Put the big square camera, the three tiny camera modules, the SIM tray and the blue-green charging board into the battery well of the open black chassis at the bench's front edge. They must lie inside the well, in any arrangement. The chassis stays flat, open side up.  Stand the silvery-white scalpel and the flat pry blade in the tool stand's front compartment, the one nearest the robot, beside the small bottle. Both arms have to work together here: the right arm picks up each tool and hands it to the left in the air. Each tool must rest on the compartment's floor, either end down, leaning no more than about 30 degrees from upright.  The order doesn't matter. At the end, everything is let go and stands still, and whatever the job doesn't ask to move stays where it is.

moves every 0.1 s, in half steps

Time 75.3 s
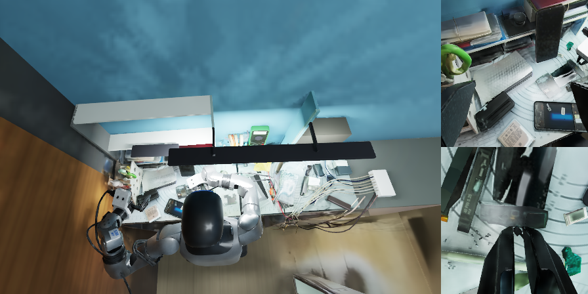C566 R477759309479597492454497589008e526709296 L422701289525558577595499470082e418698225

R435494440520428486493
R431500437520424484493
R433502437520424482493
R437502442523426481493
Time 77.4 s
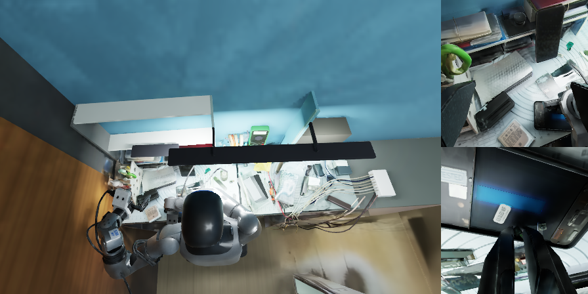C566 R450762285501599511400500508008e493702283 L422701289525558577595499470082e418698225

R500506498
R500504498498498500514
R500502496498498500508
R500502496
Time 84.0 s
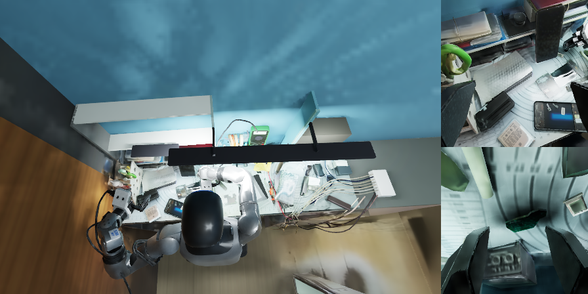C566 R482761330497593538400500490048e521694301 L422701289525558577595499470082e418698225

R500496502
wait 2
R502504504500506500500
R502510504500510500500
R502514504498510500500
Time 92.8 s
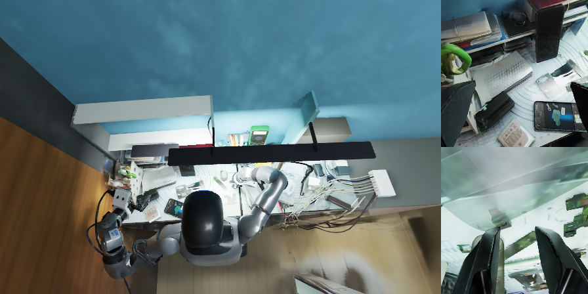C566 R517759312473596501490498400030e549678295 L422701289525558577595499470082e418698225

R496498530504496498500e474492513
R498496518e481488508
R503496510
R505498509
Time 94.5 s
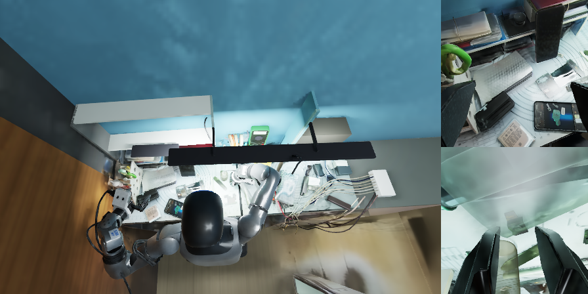C566 R516762315476597502489499401030e544679298 L422701289525558577595499470082e418698225

R496510500
R496508500e487500505
R494508497e487500506
R498506496
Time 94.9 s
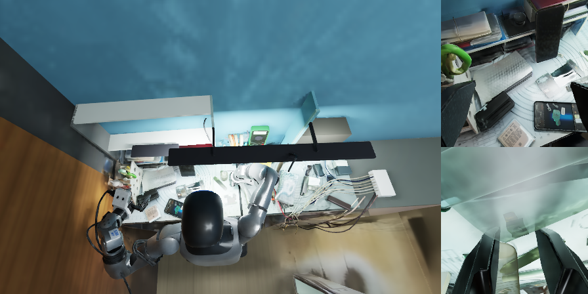C566 R515763315476597502489499401030e542680299 L422701289525558577595499470082e418698225

R502504498
R500504498500500500470
R500506498500498500470
R500504498500498500485
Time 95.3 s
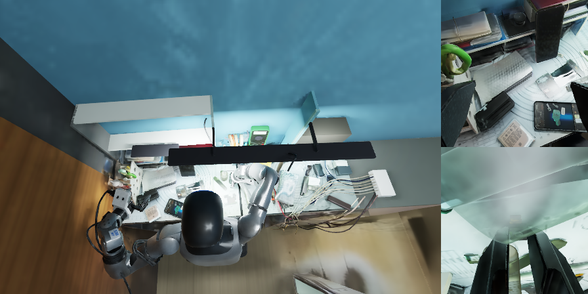C566 R515764316476597502489500401014e542680299 L422701289525558577595499470082e418698225

R502504498498498498487
R502504496498500498487
R502504496498500498487
R502504496
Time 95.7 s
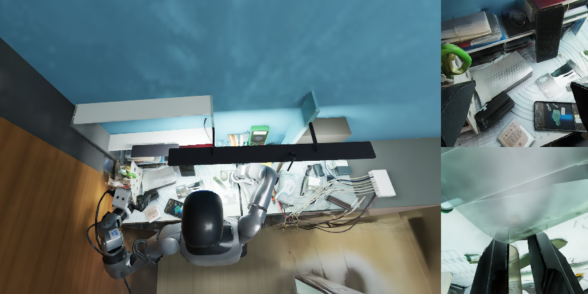C566 R515764316476597502489499401014e542679299 L422701289525558577595499470082e418698225

R500504496
R500504496
R500504496
R503484490
R504464484
R488464448
R472476416498502500490
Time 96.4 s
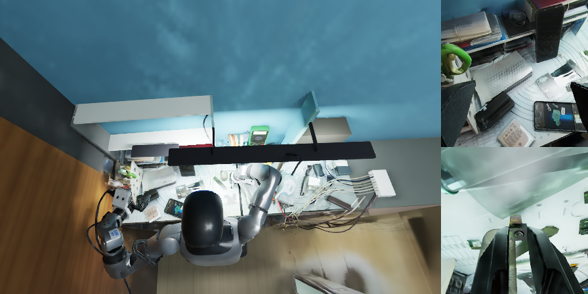C566 R514758312477597504488502401014e542675298 L422701289525558577595499470082e418698225

R431490405496506500490
R397496417496510502490
R374498426496512500490
R370498430498516502490
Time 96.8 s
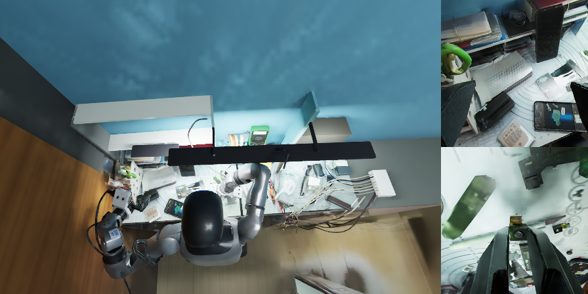C566 R496758298477597505485501401014e532677301 L422701289525558577595499470082e418698225

R370498430498518502490e406546511
R371498434498520502490e403550498
R367494437498520502490
R364492439498518502490
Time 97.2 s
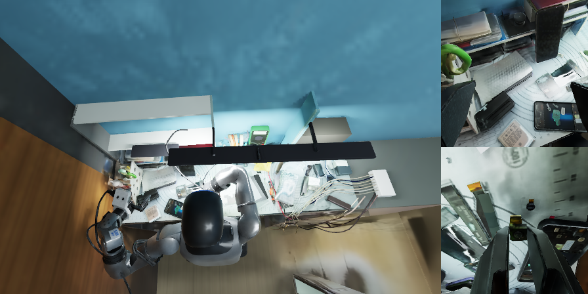C566 R473759285478597506478501402014e513685300 L422701289525558577595499470082e418698225

R374494444498518502490
R381494451498518504490
R411494467498516504490
R434492478498514502490
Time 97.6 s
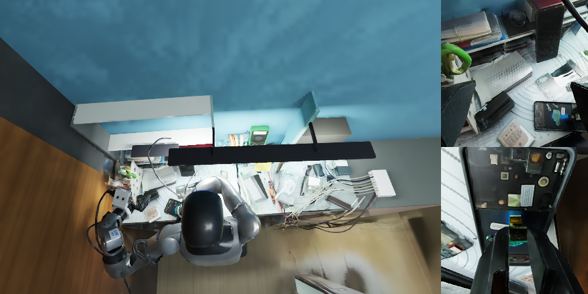C566 R454759277478597508471501404014e497689292 L422701289525558577595499470082e418698225

R465492492498510502490
R483494494496506502490e497510496
R495496495
R497496494
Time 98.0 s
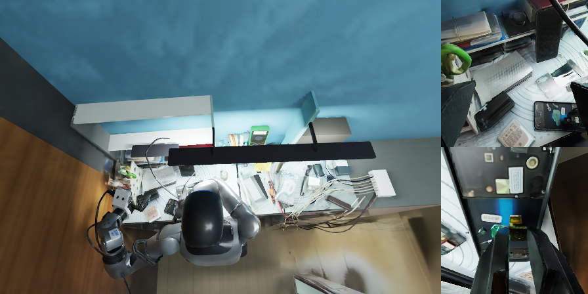C566 R452759276479597508467501406014e495690290 L422701289525558577595499470082e418698225

R494496497
R495496495
R497498494
R498498496
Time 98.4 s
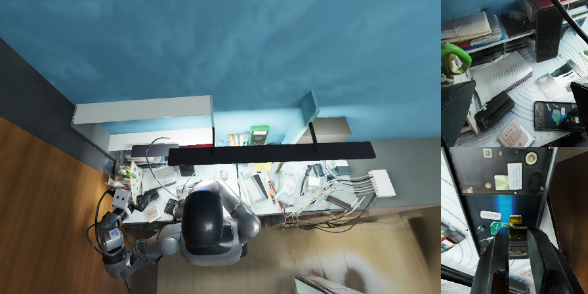C566 R451758276478597508467500405014e495690290 L422701289525558577595499470082e418698225

hold
hold
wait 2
R500512502
R500522502
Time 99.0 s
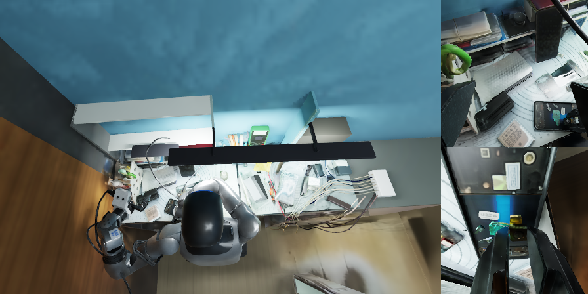C566 R451759275477597507467499405014e495690290 L422701289525558577595499470082e418698225

R502524504
R501518506
R502512504
R500510502
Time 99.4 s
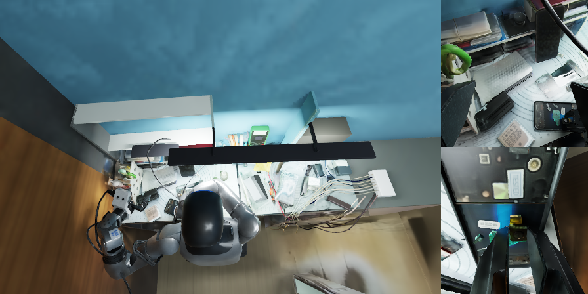C566 R451762276477597507467499405014e495692289 L422701289525558577595499470082e418698225

R500508500
R500506500
R502504500502498500514
R502502502502498500508
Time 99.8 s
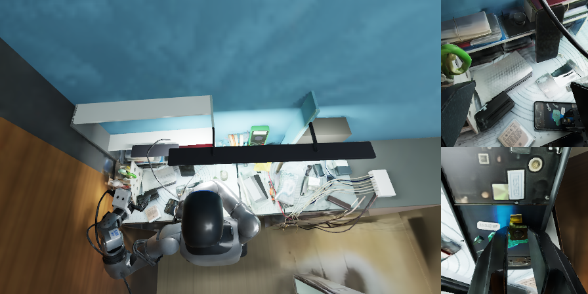C566 R451762276477597508467500405019e495693289 L422701289525558577595499470082e418698225

R502502500500498500505
hold
hold
hold
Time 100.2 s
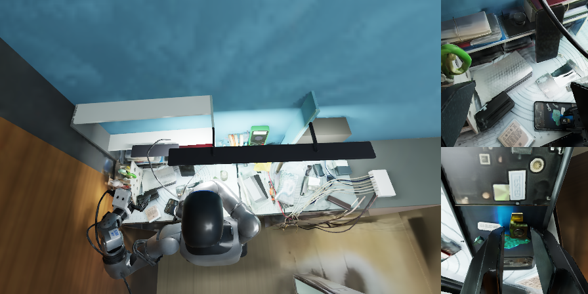C566 R451762276477597507468500405022e495692289 L422701289525558577595499470082e418698225

R502482504502502500500
R503462506
R517464538502512504500
R534476565499522508500
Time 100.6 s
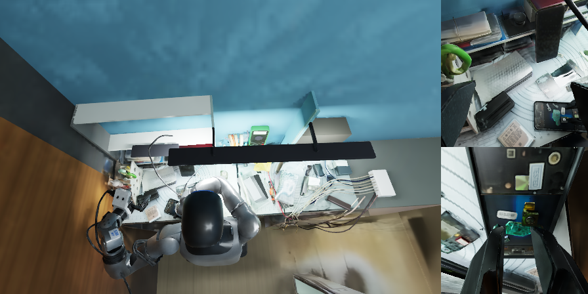C566 R454758282476597511463501407022e499690293 L422701289525558577595499470082e418698225

R549492597503532510500
R554502605506532513500
R557506614508534513500
R556504620510534513500
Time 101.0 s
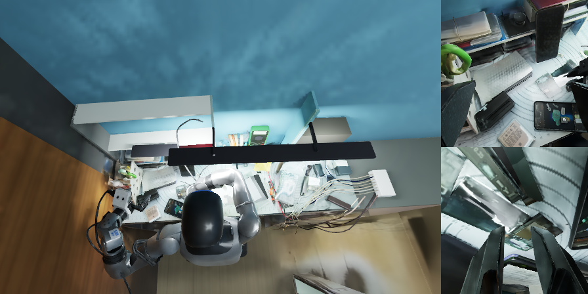C566 R464758303473594520442501418022e512689300 L422701289525558577595499470082e418698225

R551504613508530513500e565510514
R547504607508528513500e555514509
R532498582509522509500
R519494563507514507500
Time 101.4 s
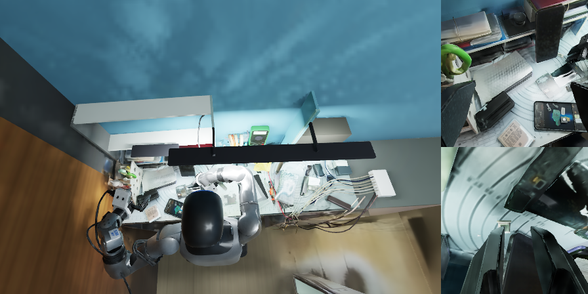C566 R473760319472592528430500429022e521691302 L422701289525558577595499470082e418698225

R506494533503508504500
R504494519
R499496506
R497496506
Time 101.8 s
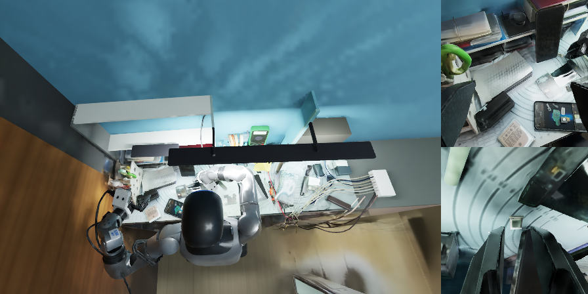C566 R474760322472591529428500431022e522691302 L422701289525558577595499470082e418698225

R498496504
R498494504
R496496502
R496496502
R498496502
R498496502
hold
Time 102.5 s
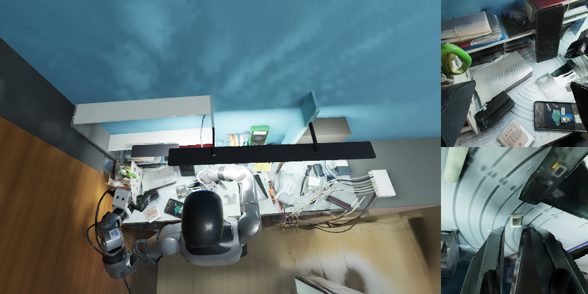C566 R473759322472591530428500431022e522691302 L422701289525558577595499470082e418698225

hold
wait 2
R496510503500502500500
R491520507500504500500
R491524509
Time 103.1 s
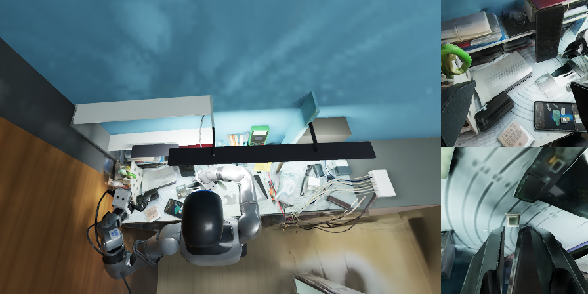C566 R471760322471591530427499431022e520692301 L422701289525558577595499470082e418698225

R499524510
R503518508
R503514506
R502510502
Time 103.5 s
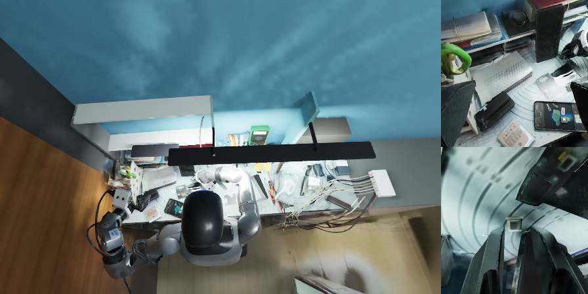C566 R471762324471591530427499432022e519693301 L422701289525558577595499470082e418698225

R504512500
R504512500
R506510499
R506510499500500498478
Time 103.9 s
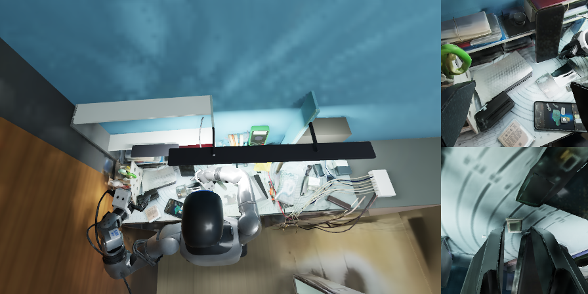C566 R470763324471591531426499432015e518694301 L422701289525558577595499470082e418698225

R506510499500500498478
R506508501500500498492
R504508497
R504508497
R504508497
R504508497
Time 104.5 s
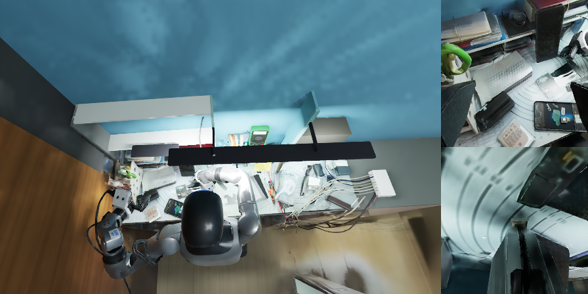C566 R470763324471591531427500432000e518694301 L422701289525558577595499470082e418698225

R504508497
R504506497
R504506497
R504500497
R504492497
R502492496495498495523
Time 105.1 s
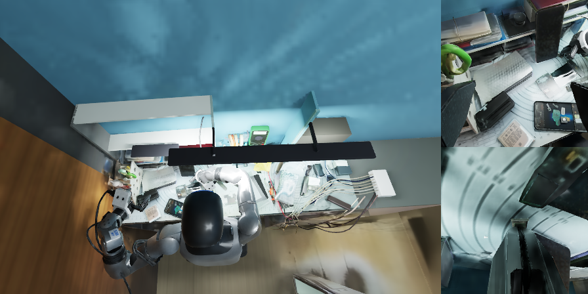C566 R471763324472591531427501432004e518694301 L422701289525558577595499470082e418698225

R502492498491498493523
R498494498487498492516
R498494502487498492500
R498496504493498495500
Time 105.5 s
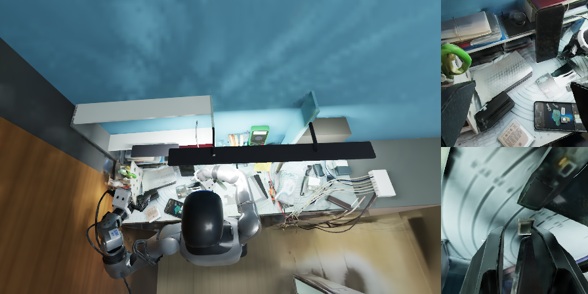C566 R471763323476594524429500430023e515693300 L422701289525558577595499470082e418698225

R499498506
R500500504
R500502504
R500502504
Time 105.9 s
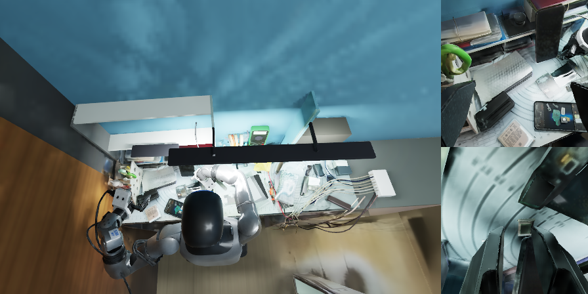C566 R471763324476594523429499430023e514693300 L422701289525558577595499470082e418698225

R500504502
R502506500
R502508500
R502508498
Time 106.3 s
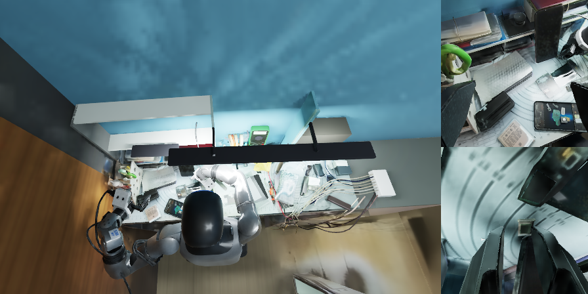C566 R470763324475594523429499430023e514693300 L422701289525558577595499470082e418698225

R504508498
R504508497
R504506497
R504506497
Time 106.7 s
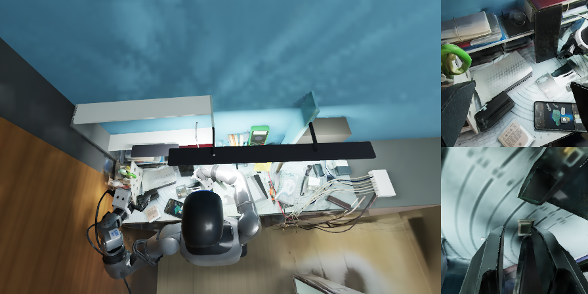C566 R470764324475594524429499430023e514693300 L422701289525558577595499470082e418698225

R504506497
R504506497
R504506497
R507506495498500496494
R507506495498500498494
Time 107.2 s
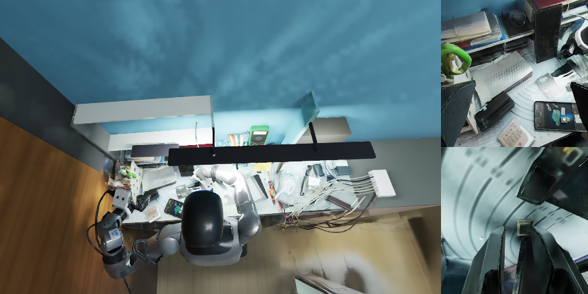C566 R470764324475594524429498430020e514693300 L422701289525558577595499470082e418698225

R506506497498500496492
R508506497498500496495
R510506499498502496494
R510506497
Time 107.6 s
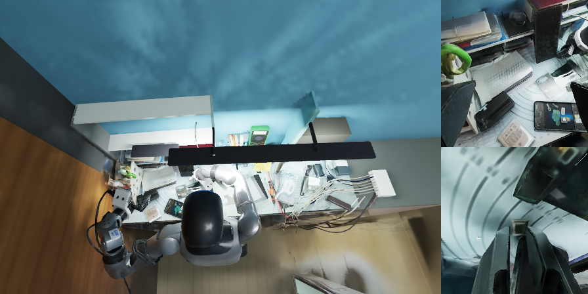C566 R469764324474594523429498430012e513693300 L422701289525558577595499470082e418698225

R512506499
R512506497
R512506497
R510506497
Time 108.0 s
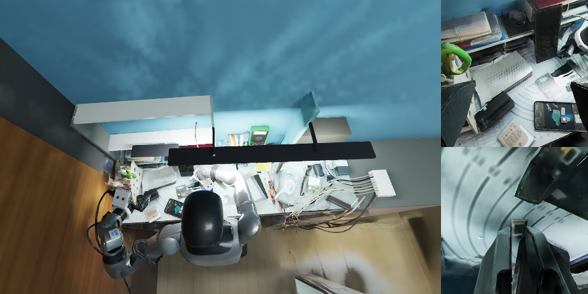C566 R470764324475594524429499430011e513693300 L422701289525558577595499470082e418698225

R510506497
R510506497
R510506497
R510506497
R510506497
R510506497
R508506497
R508506497
R508506497
R508506497
R508506497
R508506497
R508506497
R509506495
R509506495
R509506495
R508506497
R508506497
R509506495
R509506495
R507506495
R506506497
R507506495
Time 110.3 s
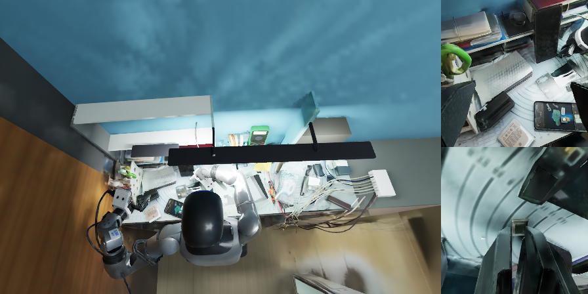C566 R470764324475594524429499430011e514693300 L422701289525558577595499470082e418698225

R506504497
R504504497
R504502497
R504502498
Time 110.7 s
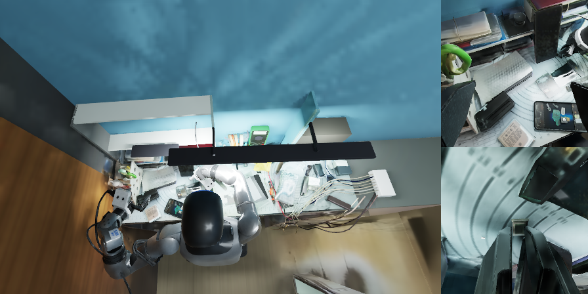C566 R470763325476594524429499430011e513693300 L422701289525558577595499470082e418698225

R504500497
R504498497
R507494495
R509490495
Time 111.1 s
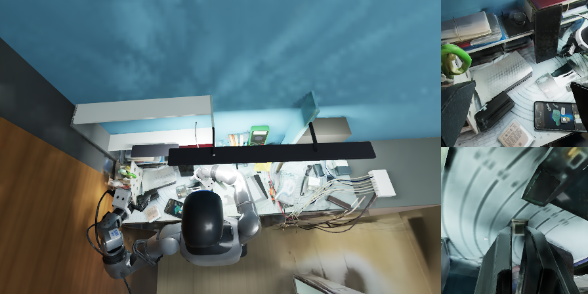C566 R471763324477594524428500430011e514693300 L422701289525558577595499470082e418698225

R503490494
R497490496
R494490499
R494492499
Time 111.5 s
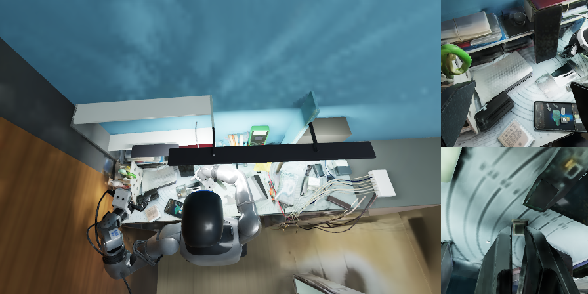C566 R472763324478595523429501430010e515692300 L422701289525558577595499470082e418698225

R494492501
R494492501
R496492503
R496494503
